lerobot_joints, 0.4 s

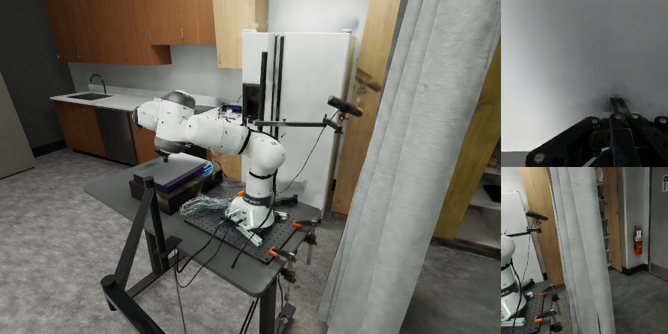R joints 61 -67 100 -107 74 108 -47, 25 637 153, -2 9 -100, -100 -7 2, 0. Camera -782 -490 727, 74 51 -43, 57 -82 0
{"j1.pos": 61.1, "j2.pos": -66.7, "j3.pos": 99.8, "j4.pos": -107.5, "j5.pos": 74.4, "j6.pos": 108.0, "j7.pos": -46.7, "grip.pos": 0}

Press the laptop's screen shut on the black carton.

{"j1.pos": 63.1, "j2.pos": -64.0, "j3.pos": 95.1, "j4.pos": -109.4, "j5.pos": 70.7, "j6.pos": 104.2, "j7.pos": -47.9, "grip.pos": 46}
